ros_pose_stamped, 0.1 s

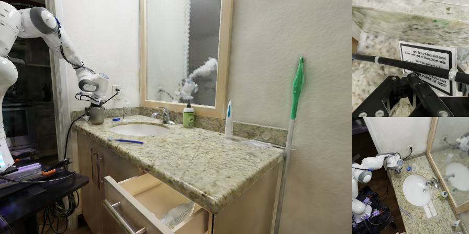R 634 203 20, 12 50 -86, 97 -24 0, 49. Camera -271 -842 240, 91 39 -16, 40 -92 2
pose: {position: {x: 0.6345, y: 0.2027, z: 0.0197}, orientation: {x: -0.761, y: -0.592, z: -0.209, w: 0.164}}
gripper: {position: 0.0491}

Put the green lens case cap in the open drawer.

pose: {position: {x: 0.6358, y: 0.2046, z: 0.0173}, orientation: {x: -0.760, y: -0.592, z: -0.212, w: 0.163}}
gripper: {position: 0.0095}
